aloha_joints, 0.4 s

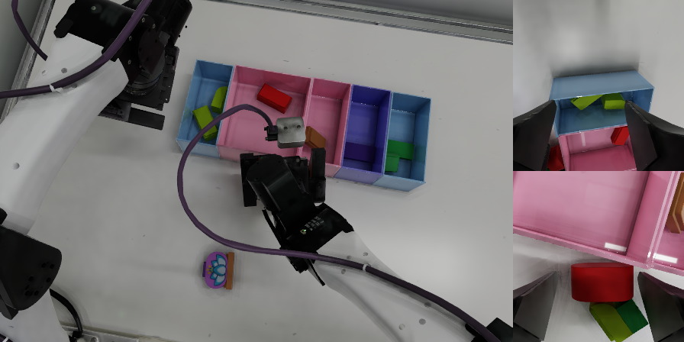R joints 46 115 69 -3 21 24, 364 6 36, 68 19 -71, 26 -97 -1, 88. L joints -14 122 116 -77 -23 -103, 443 229 145, 19 35 -92, 98 -3 19, 76. Camera 187 21 746, 25 4 -97, 17 -99 0
[-0.247, 2.133, 2.019, -1.345, -0.404, -1.802, 0.86, 0.800, 2.011, 1.203, -0.049, 0.372, 0.412, 1.00]

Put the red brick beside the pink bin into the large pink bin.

[-0.247, 2.133, 2.019, -1.345, -0.404, -1.802, 0.86, 0.801, 2.030, 1.202, -0.051, 0.385, 0.416, 0.24]
